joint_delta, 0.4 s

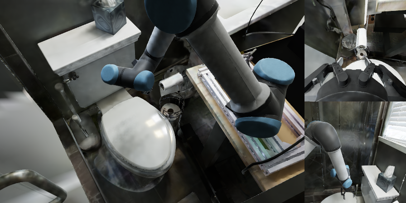R joints -158 -45 117 -146 -127 129, 439 164 302, 4 -64 -77, -98 14 -17, 75. Camera -82 593 1162, 41 -37 -84, -67 -74 0

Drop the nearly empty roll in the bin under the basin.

R450508503608494502510
